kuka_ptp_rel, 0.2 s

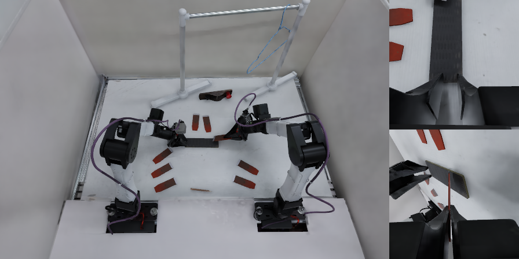R joints 9 107 55 -8 -47 45, 333 -105 57, 21 78 -59, -27 -54 -80, 2. L joints -13 112 56 -13 62 64, 320 93 24, -4 -90 -43, -100 2 4, 19. Camera -162 53 978, 50 -1 -87, -1 -100 0

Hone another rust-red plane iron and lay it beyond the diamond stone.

R: PTP_REL {A1 1.83, A2 -1.40, A3 1.65, A4 -1.79, A5 6.83, A6 7.42}
R: GRIP(0.0)
L: PTP_REL {A1 -0.06, A2 -2.42, A3 -2.14, A4 2.51, A5 -1.53, A6 -3.93}
L: GRIP(55.9)
